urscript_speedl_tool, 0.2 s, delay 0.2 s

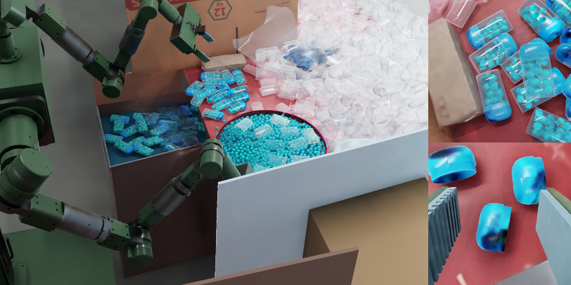R 132 1403 1235, 48 87 -9, -18 0 -98, 42. L -23 1303 1917, 62 78 10, -14 24 -96, 86. Camera 1461, 0 67 74, 100 0 0

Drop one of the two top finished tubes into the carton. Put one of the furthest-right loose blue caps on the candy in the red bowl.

speedl(in_tool([0.000, 0.000, 0.000, 0.00, 0.00, 0.00]), a=5) # right
rq_move(137) # right
speedl(in_tool([-0.067, 0.071, 0.128, -0.15, -0.37, -0.43]), a=5) # left
rq_move(1) # left
